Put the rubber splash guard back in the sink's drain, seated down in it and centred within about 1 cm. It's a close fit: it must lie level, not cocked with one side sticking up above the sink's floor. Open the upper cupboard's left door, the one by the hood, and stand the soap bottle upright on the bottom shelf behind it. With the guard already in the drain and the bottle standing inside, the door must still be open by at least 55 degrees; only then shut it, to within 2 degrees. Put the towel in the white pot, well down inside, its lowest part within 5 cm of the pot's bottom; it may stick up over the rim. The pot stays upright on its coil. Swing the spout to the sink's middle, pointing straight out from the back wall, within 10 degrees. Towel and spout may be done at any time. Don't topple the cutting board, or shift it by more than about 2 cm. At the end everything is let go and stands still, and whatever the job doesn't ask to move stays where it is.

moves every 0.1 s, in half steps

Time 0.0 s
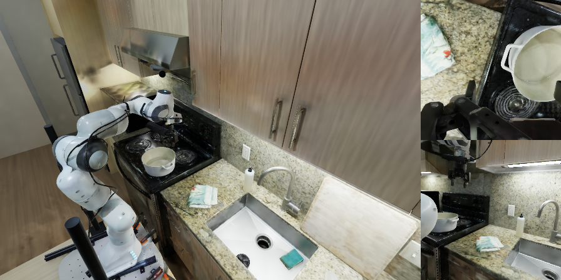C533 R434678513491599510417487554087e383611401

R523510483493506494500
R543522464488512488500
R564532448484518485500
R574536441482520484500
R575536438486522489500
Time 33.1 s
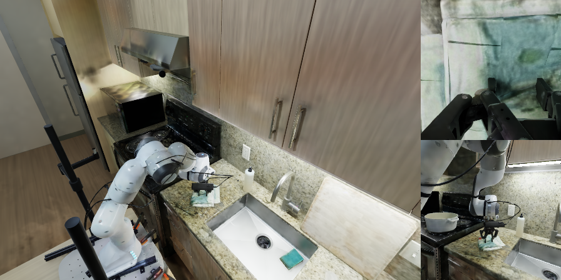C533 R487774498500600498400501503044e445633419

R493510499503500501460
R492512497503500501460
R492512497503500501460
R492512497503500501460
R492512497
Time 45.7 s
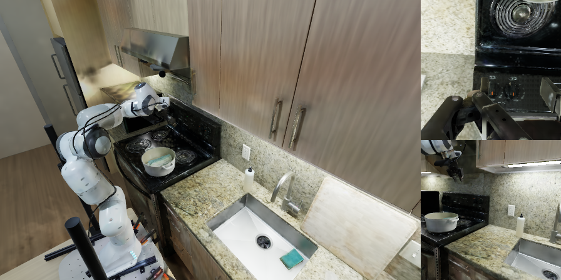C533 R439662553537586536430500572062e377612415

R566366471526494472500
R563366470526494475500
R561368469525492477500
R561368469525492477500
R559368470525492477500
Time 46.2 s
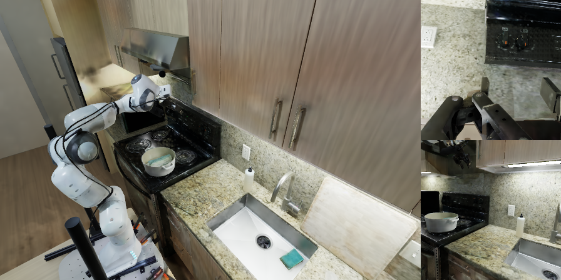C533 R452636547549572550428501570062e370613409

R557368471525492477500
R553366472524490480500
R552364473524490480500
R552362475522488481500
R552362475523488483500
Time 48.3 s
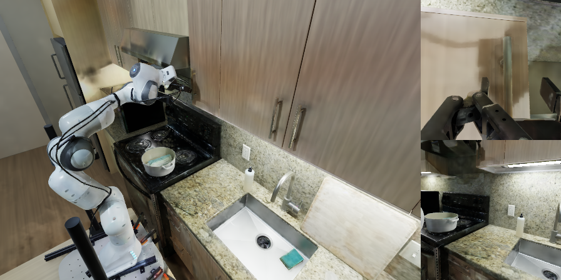C533 R467601539556550567423500564062e372612403

R513514514498500501488
R526526532498500501488
R537536545498500501482
R544538555499500498490
R544532550499502498491
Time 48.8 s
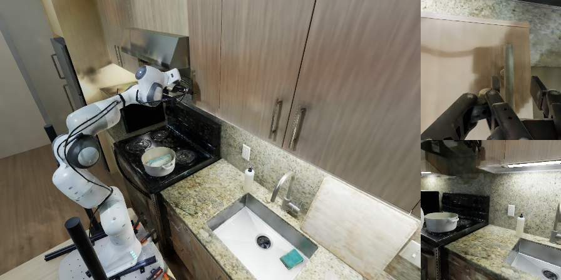C533 R471606544554551567422500563040e376611406

R539522541
R527508525502506499461
R516498515504506498461
R509492505504506498464
R504492500501506497473
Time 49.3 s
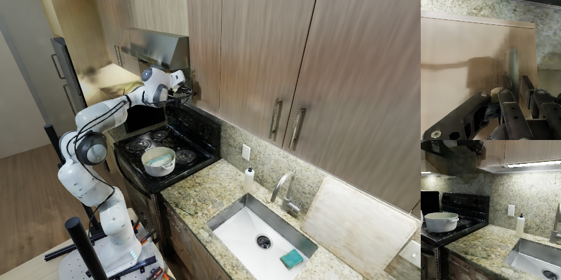C533 R475609548554551567422500563016e380611410

R504494498501506497482
R501494502502504499487
R501494502502504499487
R501494502502504499487
R501494502
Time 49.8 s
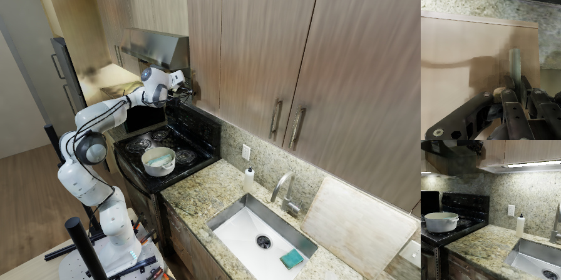C533 R475609548556551566423501564013e380611410

R499494503
R499494503
R499494503
R482494480500494500490
R465494459499490503490
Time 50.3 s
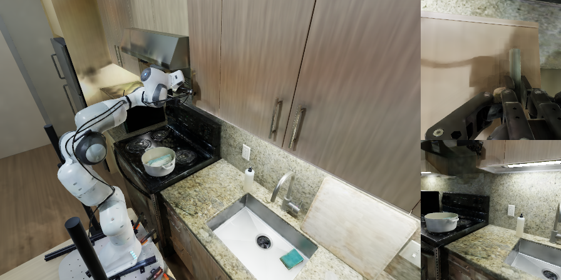C533 R475609548556551566424501565013e379611410

R449494435497488504490
R437494415495486504490
R434494399495486503490
R433494388495484503490
R441494380495484503490
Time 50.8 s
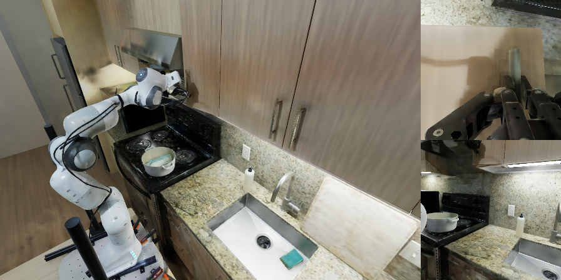C533 R468609538550554568419501559013e373612401

R446494377497484504490
R456494375497484504490
R464494373497484504490
R473494373497484504490
R480494374499484503490
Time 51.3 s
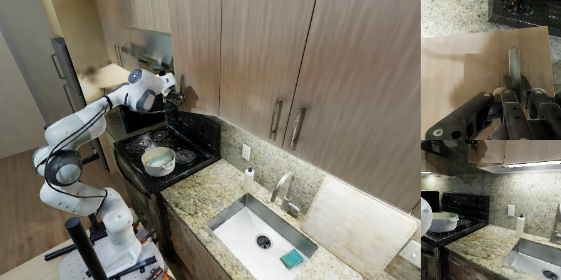C533 R461609522543558569415501552014e367615388

R489494375499484503490
R497494373498482501490
R505494371498482501490
R512494372498482501490
R520494375500484500490
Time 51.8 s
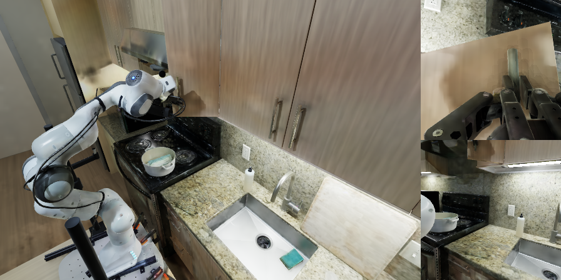C533 R461608504535562570411500545015e364619377

R527496381500484500490
R536496385499482498490
R541496390499482498490
R533498420502484499490
R535498430500486500490
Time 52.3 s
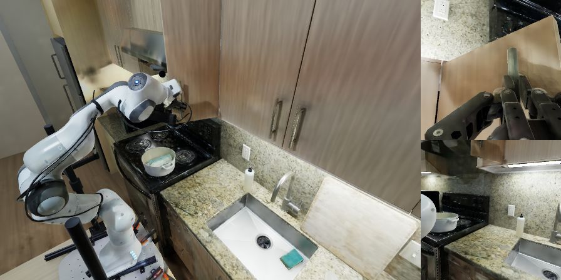C533 R466608487531563571408500540013e364622370

R532500442500484500490
R532500447497484499490
R525502459499486498490
R523502465500486500490
R520502468500488500490
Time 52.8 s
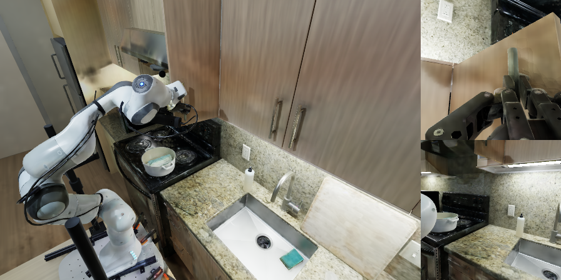C533 R470608480528564572407501536013e366622368

R521502470498488501490
R521502470499488503490
R519502471499488503490
R518502474499488503490
R518502474499490503490
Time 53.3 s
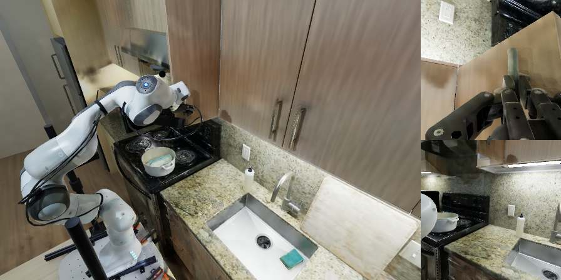C533 R472608476526564572406501534013e368622368

R516502477501490502490
R513502481501490502517
R510502484501492502517
R507502488501492502517
R501508493499490503507
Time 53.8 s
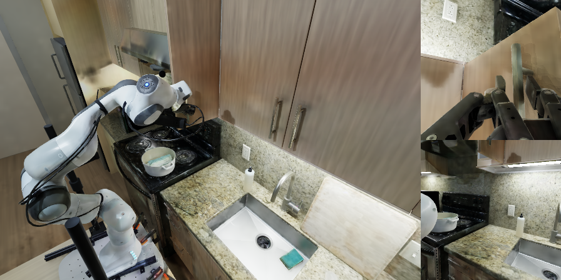C533 R475605474527564572406501534030e368622368

R498516496497490504500
R497520499497490504500
R498518501499490503500
R498512501499492503500
R498508501
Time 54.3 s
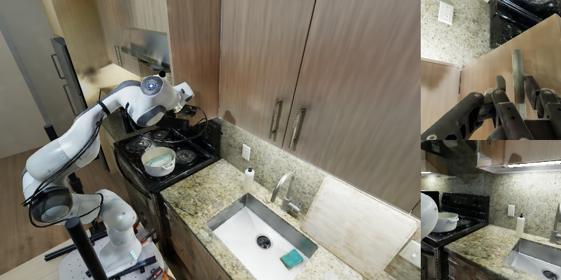C533 R475608473523565573405500530029e370622367

hold
hold
hold
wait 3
R491500471
R484502443500504500500
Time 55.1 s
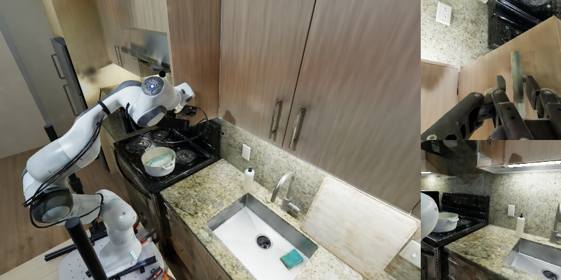C533 R474608473522565573404500529029e370622366

R504522429498516501500
R523540423497528499500
R540564430496538502505
R548576442495544503505
R553580453496548502506
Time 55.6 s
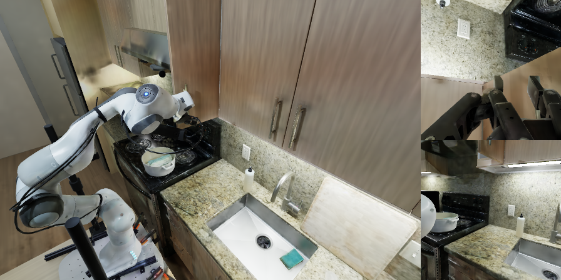C533 R480614460532567567410500543034e364625366

R553582457496550500500
R553582457496552500505
R550582456497552499500
R550584456498552501505
R547584455500552500500
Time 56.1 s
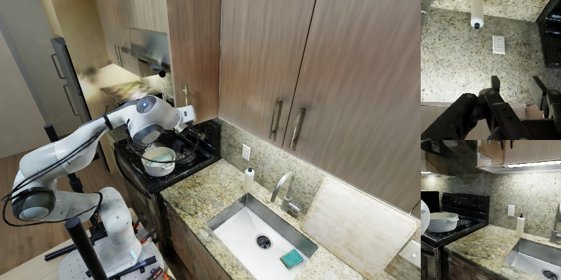C533 R490628453547570553425500566041e356625372

R546586458499550498505
R546588458499550498500
R544590462499550498506
R545592463501550497500
R544594468500550496506
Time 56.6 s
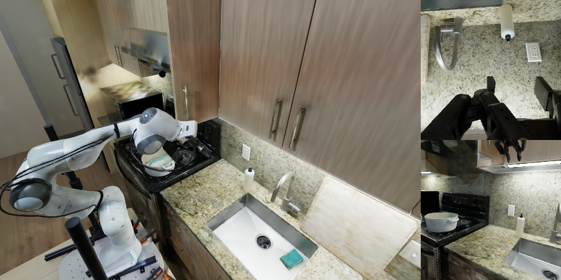C533 R498643447559571538446499584050e351624381

R545596470500550496500
R543598473500548496506
R541598474500546496500
R538600477501546493507
R535600481501544493500
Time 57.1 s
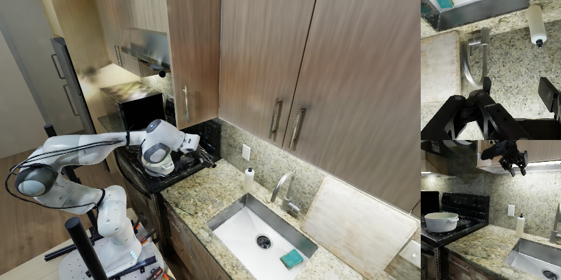C533 R505660444567571521470500595060e350622393

R533600486500542491507
R531600490500540491500
R529600495502538490508
R528600498502536490500
R526598503501534488507
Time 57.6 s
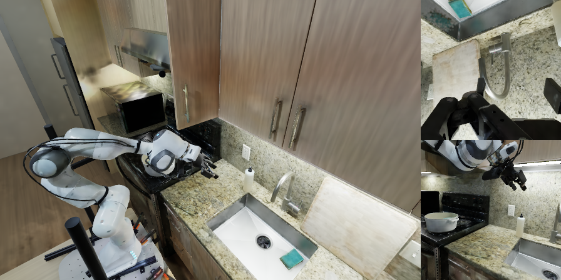C533 R509677446572569506491501600069e353620410

R526596508501532488500
R524596513501528488508
R521594517500526487500
R520592519502524486508
R519590522502522486505
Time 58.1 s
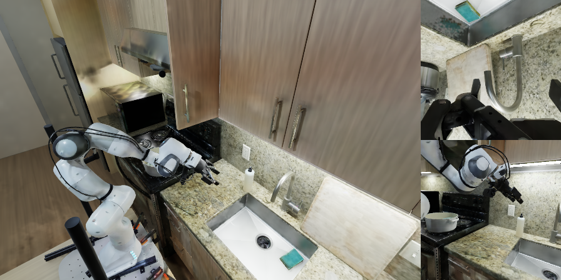C533 R513694453576565495505501600081e359621430

R518586525500520487507
R519584526500518487500
R523574529499516485500
R524568533499514483500
R528564535499512483500
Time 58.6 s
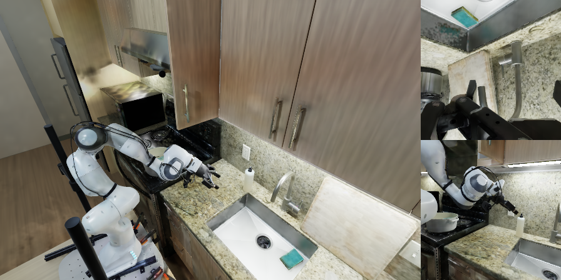C533 R515710463579561490512500599086e365629449

R529562537498512481500
R532560540498510481500
R535560541498508481500
R540558543496506482500
R545558543496504482500
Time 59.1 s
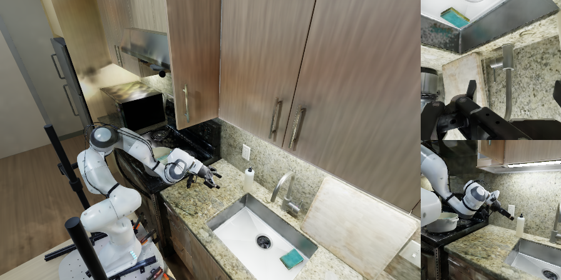C533 R518722475582556488514501599086e368641464

R548556546499504483500
R552554548499502483500
R554554549499500483500
R558552552499498485500
R562552552499496485500
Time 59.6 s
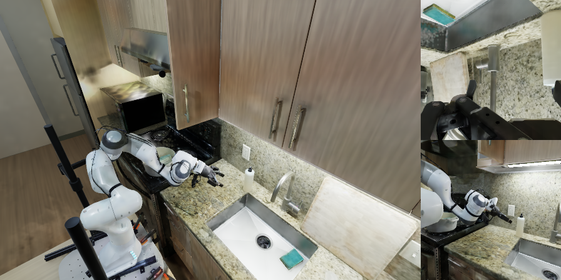C533 R524731489585551489512501599086e372655474

R565552553500496487500
R570550553500496487500
R572550554501494488500
R574550553501492488500
R576550552502492490500
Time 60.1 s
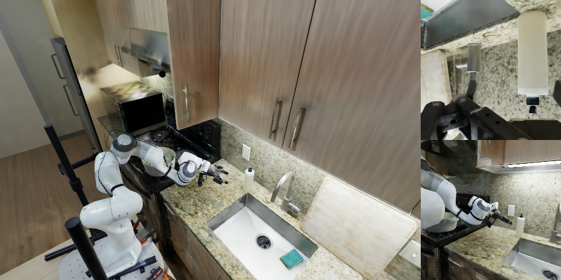C533 R533738502588547493506502600086e379666480

R561540531503496492500
R559536527504496494500
R556534524504496494500
R554532525505494496500
R544530512505496496500
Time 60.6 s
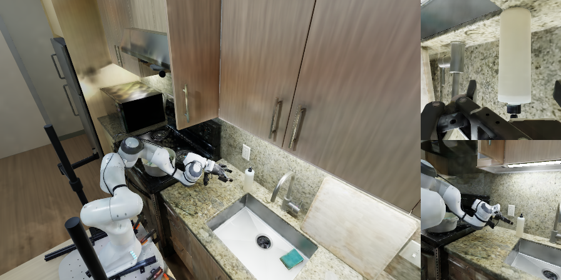C533 R540742511589545497502503600086e386673483

R543528506505498497500
R539528503505498497500
R537526503505498497500
R534526502
R532526498
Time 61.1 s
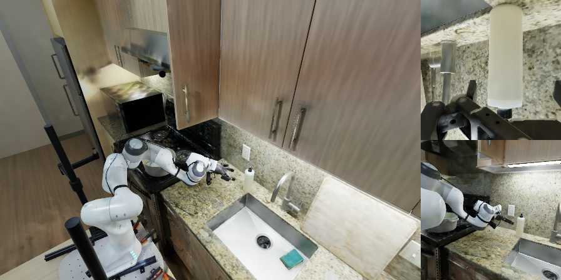C533 R544743515589545499500502600086e390675484

R531526496504498498500
R531526494
R531526494
R527524492
R523522487
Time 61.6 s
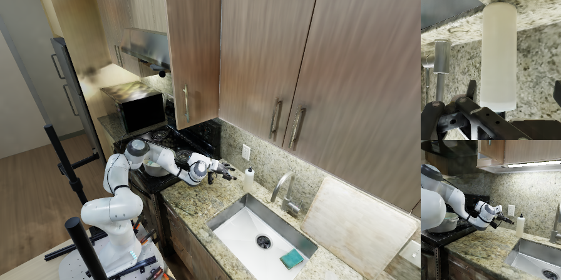C533 R547744518590544501498502600086e393677484

R520522482
R517522479
R517522479
R517522479
R516518482
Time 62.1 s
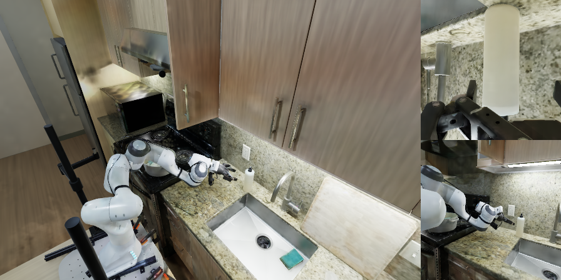C533 R548746516590545500499502600086e394678484

R510512489
R505504496
hold
R495498504
R495496504
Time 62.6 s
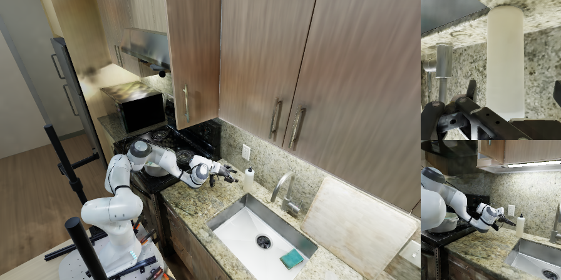C533 R549747515590544501499501600086e396680485

R496498502
R497498499
R496498497
R496498497
R496498497
R496498497
R496498497
R522512496
R550526494
R576538493
R597548494
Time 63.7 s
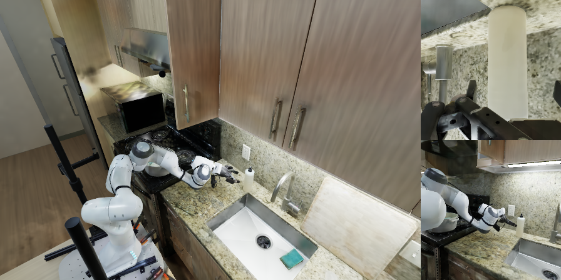C533 R554749514590544500500500600086e400681484

R606554500
R607554507
R592548512
R576542515
R551528514
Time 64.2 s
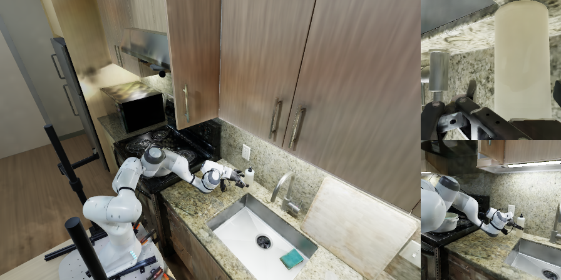C533 R569756513590544501499500600086e414689482

R531518514
R517512512500500500460
R511508508500500500460
R511508504500500500460
R512508501498502501460
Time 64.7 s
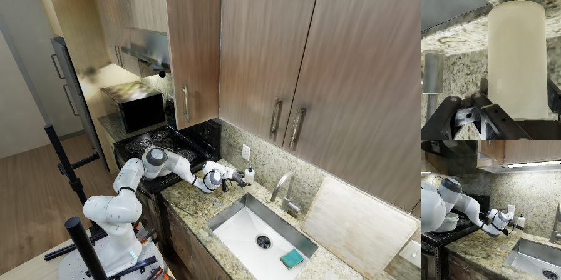C533 R570757515590544502498500600063e417691481

R511506499498502501460
R508506498500500500460
R506508499500500500460
R504506498500500500460
R501506497
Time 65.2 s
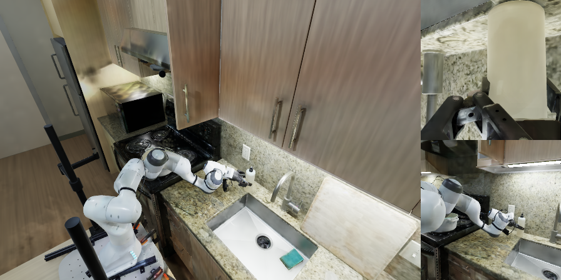C533 R572757515590544501499500600061e417691481

R499506498
R497506499
R497506499
R479464499499498503490
R462422498
R427390499498492505490
R394360500499488507490
R403380495499490507490
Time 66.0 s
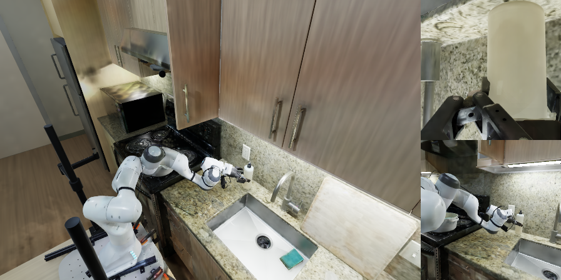C533 R567747517590544504496500600061e413683482

R386384488498488510490
R374390482496486511490
R361384482498482510490
R386410479498486510490
R378414481499484512490
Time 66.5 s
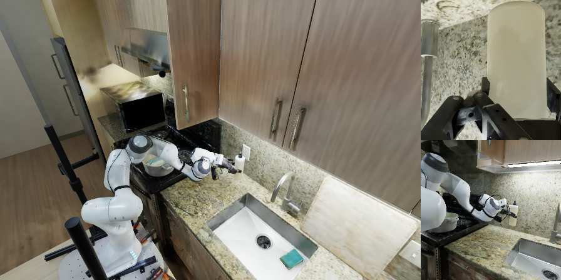C533 R550729518589545509489500599061e398663480

R370414482498478510490
R358402486497474508490
R352404486500472509490
R352414486498472510490
R364432485499474512490
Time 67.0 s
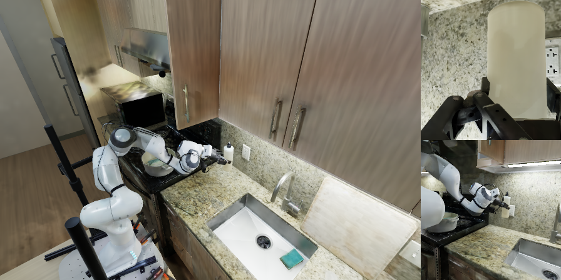C533 R530711521587545520477502597061e383646471

R378446485499474512490
R388456487500474509490
R393460489500474509490
R396462490499474507490
R396464492499472507490
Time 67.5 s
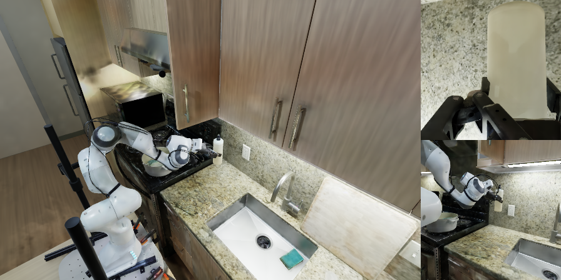C533 R514698522584545530465502594061e371634458

R397466493501470506490
R398468495501470506490
R390464497500466504490
R379458502500464504490
R368450507500458504490
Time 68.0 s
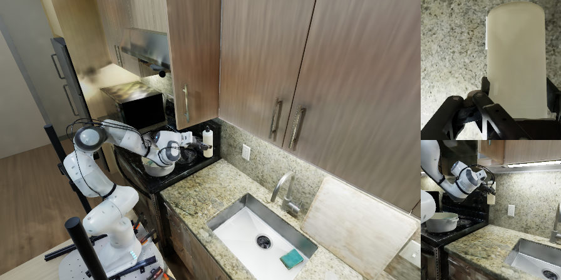C533 R497683525579542544451501587061e363625441

R362448512500456504490
R365448513499454503490
R370452515499454503490
R382448516497456504490
R389444517497458504490
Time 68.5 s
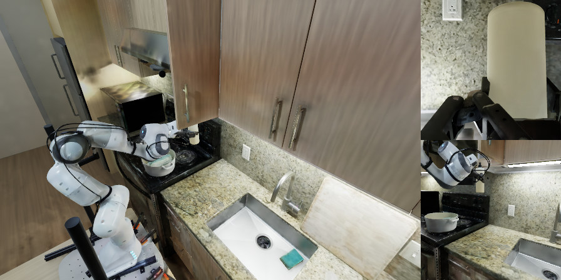C533 R475661529567536565430499572061e361617413

R403436520495462503490
R414428523495466503490
R432418526492472502490
R448406525491478500490
R466400523489486501490
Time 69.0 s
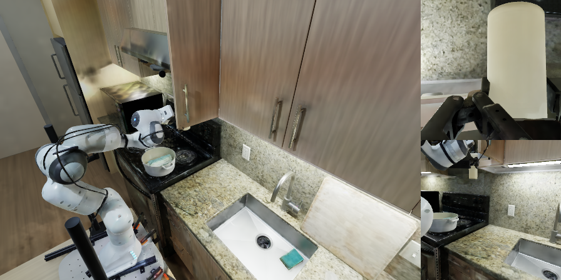C533 R462636532556533576420498560061e370614390

R481396520487490502490
R498396519484498503490
R509398520485502505490
R522400523483506506490
R532402525481510507490
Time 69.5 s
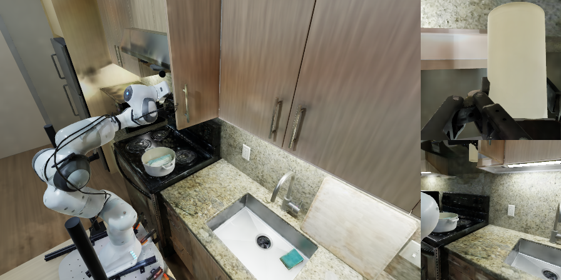C533 R463606529559535573423497564061e375614384

R545406530479512508490
R555406536480516509490
R544452546483510506490
R532494553485502505490
R526534554486498502490
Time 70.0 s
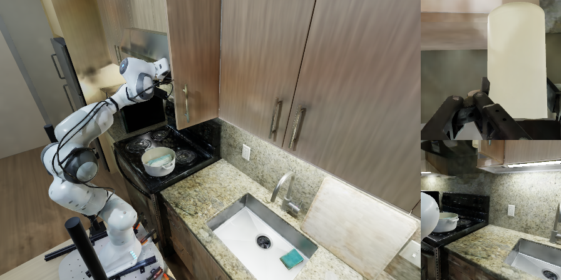C533 R468584527564540566429497570061e379612390

R521552548486498502490
R515554541486496502490
R512552534487496500490
R509542529489498501490
R505528520493498499490
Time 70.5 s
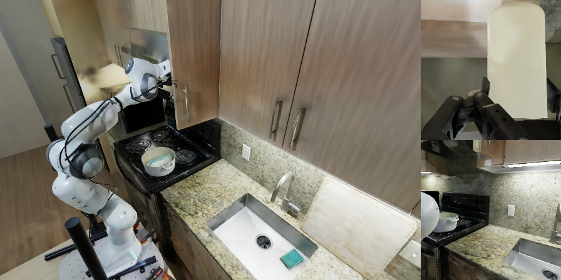C533 R470590532563544565428499570061e381611394

R502512510
hold
R499494494
R499494494
R499498494
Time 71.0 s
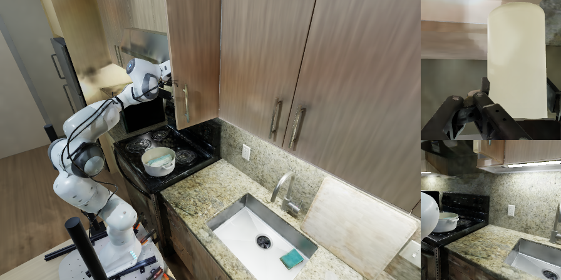C533 R471591534562544564428500569061e382611395

R497500495
R497502495
R498502496
R498502496
R498504496
R498504496
R499506498
R499506498
R499504498
